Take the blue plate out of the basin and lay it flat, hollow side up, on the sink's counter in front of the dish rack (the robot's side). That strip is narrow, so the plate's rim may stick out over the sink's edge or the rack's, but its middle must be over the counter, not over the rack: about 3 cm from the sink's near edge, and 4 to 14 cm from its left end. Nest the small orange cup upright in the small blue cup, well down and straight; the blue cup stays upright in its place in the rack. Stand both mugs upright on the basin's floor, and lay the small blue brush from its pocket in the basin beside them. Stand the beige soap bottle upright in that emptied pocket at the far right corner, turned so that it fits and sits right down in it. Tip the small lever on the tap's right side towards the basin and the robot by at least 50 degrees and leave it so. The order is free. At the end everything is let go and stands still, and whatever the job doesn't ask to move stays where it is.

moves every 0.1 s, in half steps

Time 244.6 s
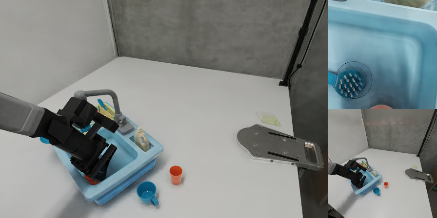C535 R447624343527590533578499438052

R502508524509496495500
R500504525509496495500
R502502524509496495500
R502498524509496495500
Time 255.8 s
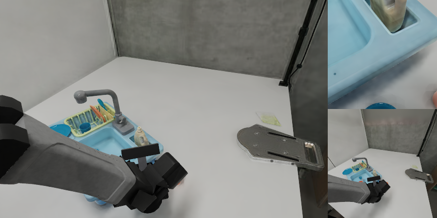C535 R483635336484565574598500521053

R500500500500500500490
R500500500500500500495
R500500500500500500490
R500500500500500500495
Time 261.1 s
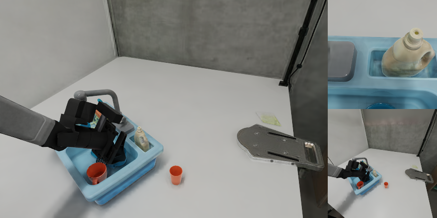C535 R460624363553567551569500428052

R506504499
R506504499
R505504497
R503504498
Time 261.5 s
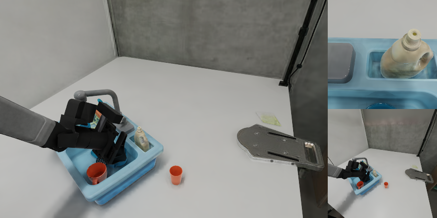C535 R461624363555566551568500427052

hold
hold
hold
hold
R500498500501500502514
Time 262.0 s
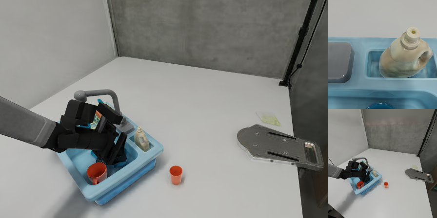C535 R461625362555566551568500427053

R500500500501500502514
R498500501500500500511
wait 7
R502486499
R506474499
R506460499
R506448499
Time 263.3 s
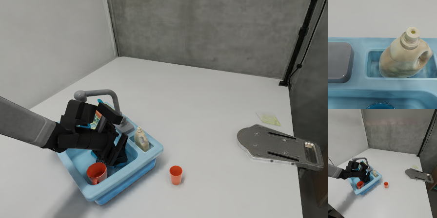C535 R461625362555566551568500427065

R505420497
R505392497
R519366494503496498500
R532356487504492500500
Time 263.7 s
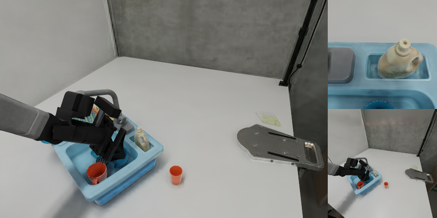C535 R461616361555567550568499426065

R555380472501486502500
R567410460496478505500
R569432455491472505500
R562458454490468506500
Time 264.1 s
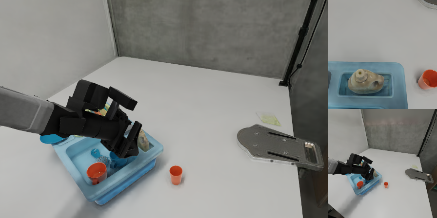C535 R474609353553569550569499428065

R554472461492464507500
R552478469496462505500
R533478486499468503500
R535492485497468504500
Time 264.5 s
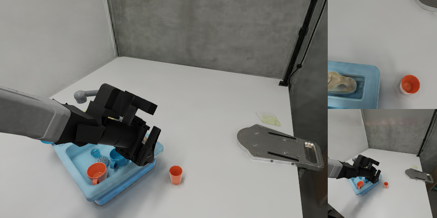C535 R484608346547571553576499434065

R538508479494466506500
R548522471491464509500
R535522472491472509500
R536528471491472509500
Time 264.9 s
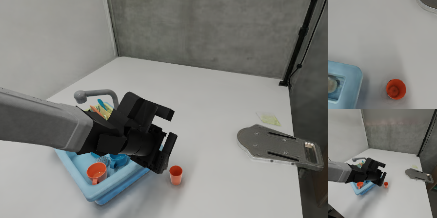C535 R493611341541573555581499442065

R531528478493472508500
R536528487495470507500
R528528496495474507500
R522526499497478506500
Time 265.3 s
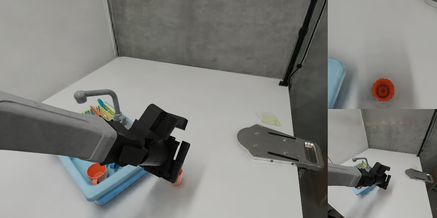C535 R500617339535575556586499448065

R515522506497482506500
R502510508498484505500
R499506510498486505500
R497504511500488504500
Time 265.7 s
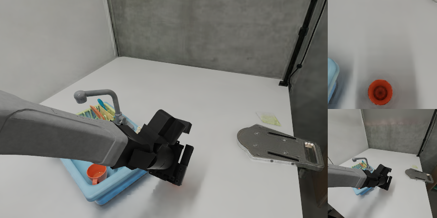C535 R501621339532576556587499452065

R502504515500490504500
R501508513500490504500
R500508516500490504500
R497506515500490504500
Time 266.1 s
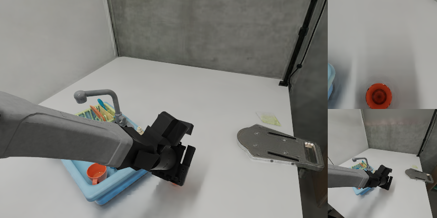C535 R503623341532576556588499452065

R496504514500490504500
R495498512500490504500
R494494510502490503500
R491492509502490503500
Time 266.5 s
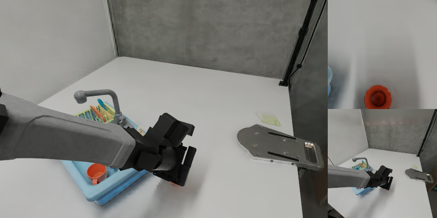C535 R503624341531576556588499452065

R492492507502490503500
R493492508501492502500
R493492508501492502500
R492492507499492503500
R497492504499494503500
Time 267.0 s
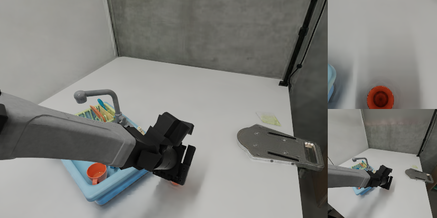C535 R503624342529576558589500454065

R497496502
hold
R495506496
R498506497
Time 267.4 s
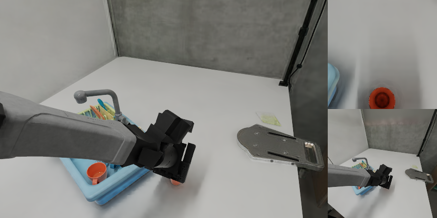C535 R502623342528576558590500456065

R499504498
hold
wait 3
R506506506
R510512513
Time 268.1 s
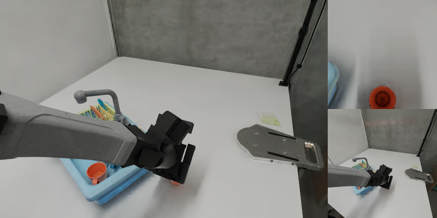C535 R503624342528577558590501456065

R515516519
R514516522
R512514521
R509510520
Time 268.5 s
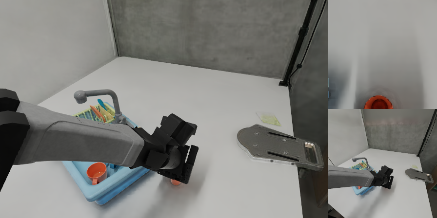C535 R505628345528577558590501456065

R503506514
R502504512
R504506511
R507506512
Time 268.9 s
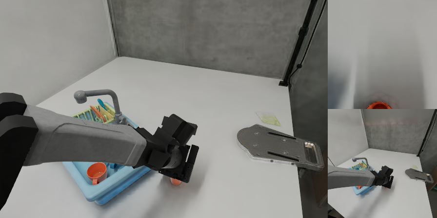C535 R506629347527577558590501457065

R504508511
R503508510
R503506510
R503504510
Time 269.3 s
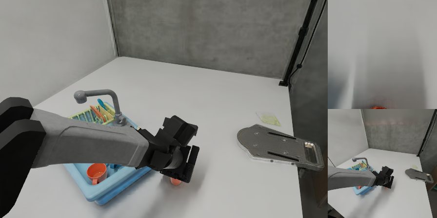C535 R506631348527577558590501457065

R501500506
R500498504
R500496504
R500496504
R500496504
R502496503
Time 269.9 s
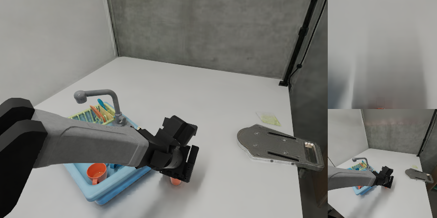C535 R506631348527577558590501457065

R504496503
R504498500
R505500497
R503502496
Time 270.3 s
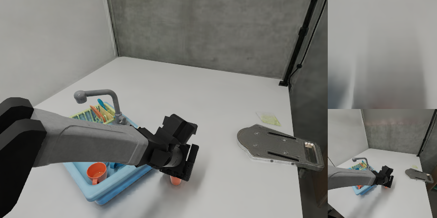C535 R506631349527576558590501456065

hold
hold
R501502497500502500495
R501502497500502500495
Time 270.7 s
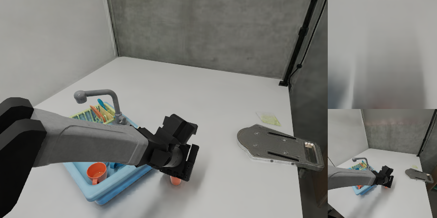C535 R506631349528577558590501456061

R500502500500500500495
R500500500500500500492
R500500500502500499495
R500500500502500499492
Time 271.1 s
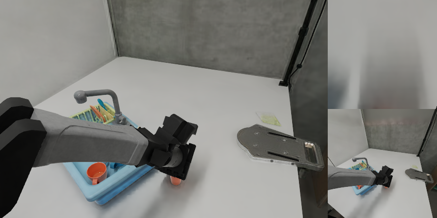C535 R506631349528577558590501456047

R500502500500500500492
R500502500500500500492
R500502500500500500492
R500500500500500500492
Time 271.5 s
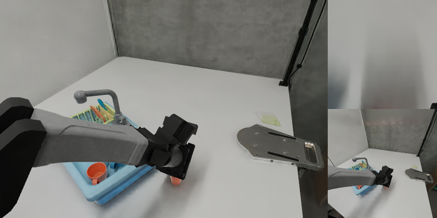C535 R506631349528577558590501455039

R500502500500500500495
R500502500500500500495
R500502500500500500495
R500500500500500500506
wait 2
R499486498
R499472498
R495444496
R493418495
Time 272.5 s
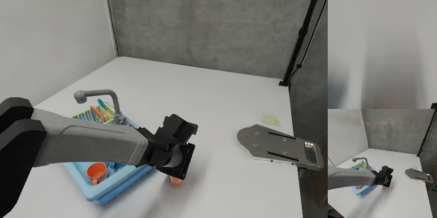C535 R506631349528577558590501455038

R481394486
R470372480
R464356476504502495500
R463354479505504493500
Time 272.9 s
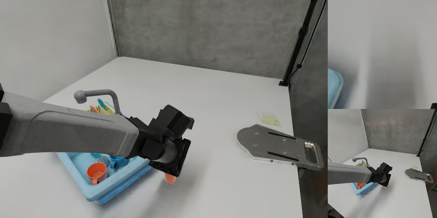C535 R501621344526579556589502455038

R458360478505504493500
R451370477504504495500
R436380476
R430384477503504498500
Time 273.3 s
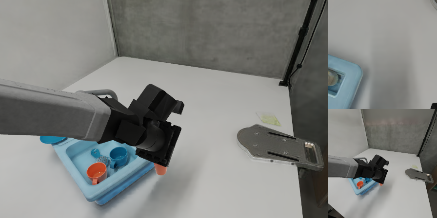C535 R494606341529577556588501453038

R414388486
R403392494503506498500
R400406505503506498500
R401422511502506499500
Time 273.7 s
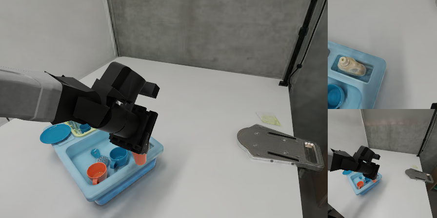C535 R480595342529577557588501453038

R407434513502508499500
R436450501500508500500
R437454498500510500500
R433452503502510499500
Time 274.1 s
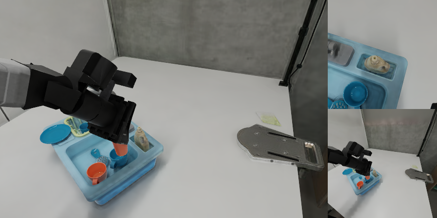C535 R468592346530578556588501452038

R421450505501510497500
R435450506503508498500
R432448510505506497500
R433448507503508498500
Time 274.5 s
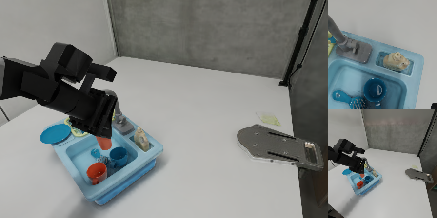C535 R457589350530578555587501451038

R425448505503510498500
R442452502503508498500
R434450505503508498500
R433452503503510498500
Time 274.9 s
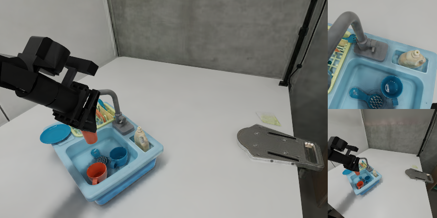C535 R447587353532578555586501449038

R423450506502510499500
R441450501503508498500
R438444504504508500500
R439436509506510499500
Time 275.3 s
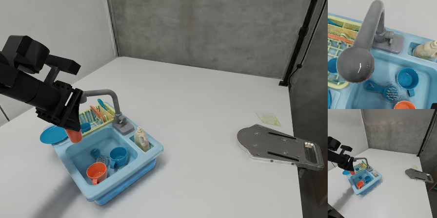C535 R435587355532579552585500448038

R431428515508510498500
R448426517511508496500
R443434525511508496500
R443444525510510497500
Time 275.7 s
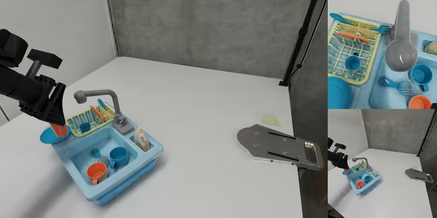C535 R424584359534579552584499446038

R435448531508512498500
R454458523506510499500
R463492532503508501500
R475524537498510501500
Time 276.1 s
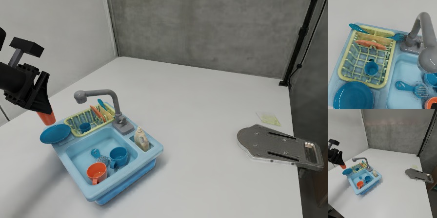C535 R415579366535576555583502445038

R487530535496510500500
R491536542497508499500
R492534548500506500500
R496518546504504500500
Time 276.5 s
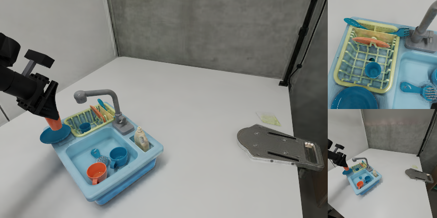C535 R414589372537578550581499441038

R502520549504506500500
R507518549506504499500
R508508551509504500500
R509506545509502500500
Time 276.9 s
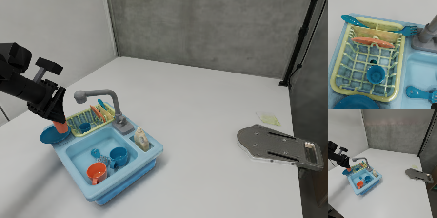C535 R415597376538579548580498440038

R513500543511502499500
R514494545512502498500
R510486538512502498500
R512484534511502499500
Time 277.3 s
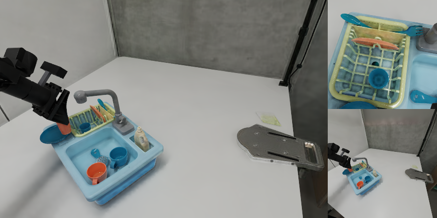C535 R415600379538579548580498440038

R514482533511502499500
R517484534511502499500
R519488531511500499500
R520490528509500500500
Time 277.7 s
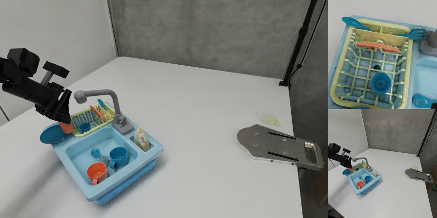C535 R416601381538579548580498439038

R521490530509500500500
R516484528509500500500
R512480525511500499500
R507476521509498500500
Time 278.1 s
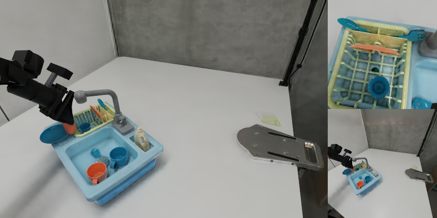C535 R417603383539579548579498439038

R507476521509498500500
R506476519509498500500
R506476519509498500500
R505480518508498498500
R505484513506498499500
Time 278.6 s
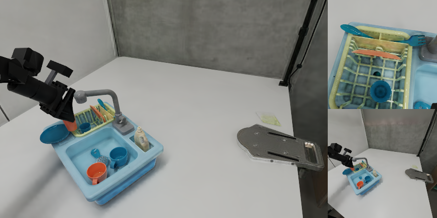C535 R418601384539577550579500439038

R502490508
R502494503
R500496500
hold
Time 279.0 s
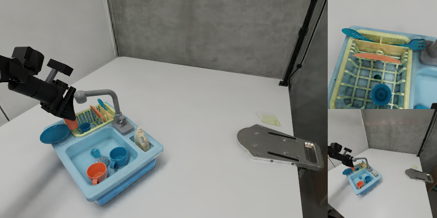C535 R418600385539577551579500439038

R497498499
R497498499
R497498499
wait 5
R503500505
R509502511
R513506520
R518510524
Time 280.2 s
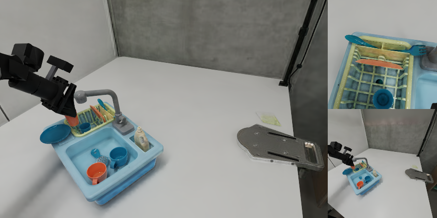C535 R419597388540574554579502439038

R520526519
R517540509491500500500
R511544499489500501500
R507540496489498501500
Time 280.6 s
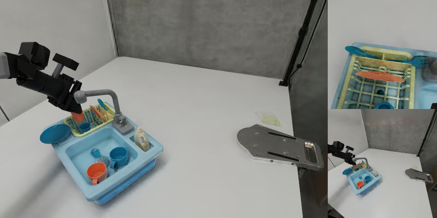C535 R422598392540573555579503439038

R506534499489498501500
R506530503491498500500
R508532502491500500500
R510538497489500501500
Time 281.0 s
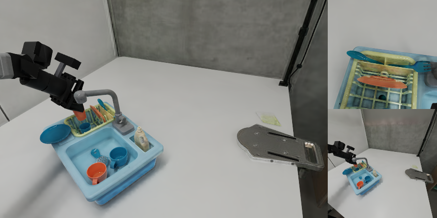C535 R423598394540572556579504439038

R507540492488500502500
R506540490487500501500
R505538488487500501500
R501534486487500501500
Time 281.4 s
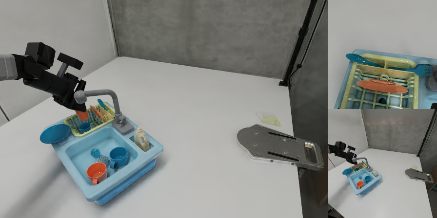C535 R424599396540572557579504439038

R500534484487500501500
R499534482485500502500
R499534482485500502500
R499536482485500502500
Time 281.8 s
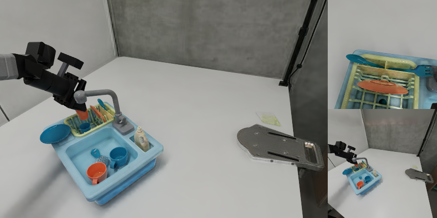C535 R424599396540572556579503439038

R500534479487500501500
R499526482489500501500
R500512491
R501504497
